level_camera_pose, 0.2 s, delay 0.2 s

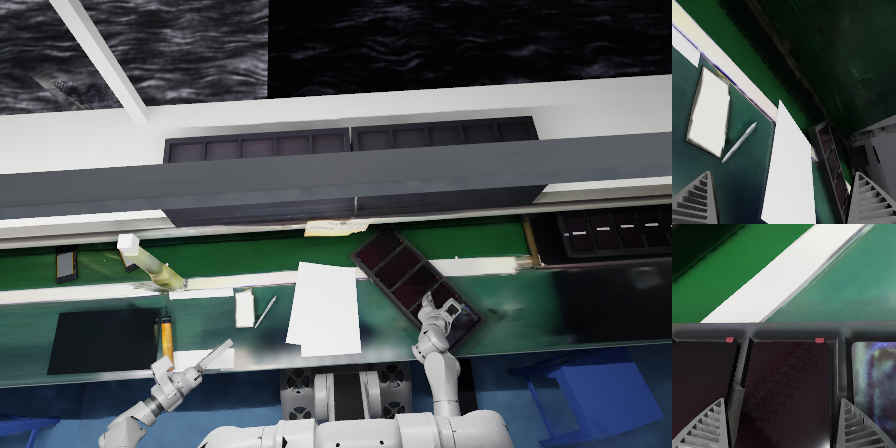R 337 1492 356, 27 80 54, 72 21 -66, 83. L -369 1402 202, 63 34 70, 47 -88 1, 104. Camera 1540, -1 91 40, 100 1 0
R584873339527580554572521434083 L408851300563534570547412501104

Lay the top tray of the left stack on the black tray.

R584872339527580554572521434082 L408851300563534570547412501105
